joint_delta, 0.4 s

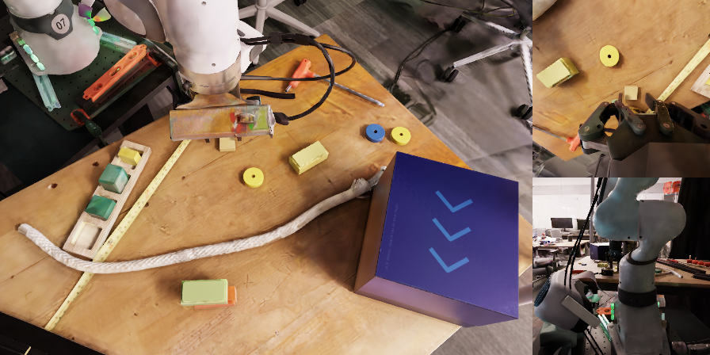R joints -11 9 16 -141 -2 149 -130, 472 44 22, -2 2 -100, -70 -71 0, 50. Camera 779 -190 588, -30 35 -89, 75 66 0

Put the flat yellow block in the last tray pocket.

R504518495509475514520499
